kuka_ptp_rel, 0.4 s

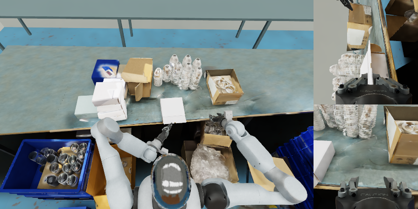R joints -96 3 67 115 103 -39 23, 537 -386 140, 74 6 -67, 9 -100 1, 60. L joints -44 -72 114 -119 -46 33 -64, 501 -80 84, 80 -57 -18, -20 4 -98, 13. Camera -90 46 1227, 56 -2 -83, -5 -100 -1

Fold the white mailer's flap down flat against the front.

R: GRIP(58.7)
L: PTP_REL {A1 -15.34, A2 -5.19, A3 -1.26, A4 0.10, A5 -9.54, A6 -3.87, A7 20.90}
L: GRIP(5.0)
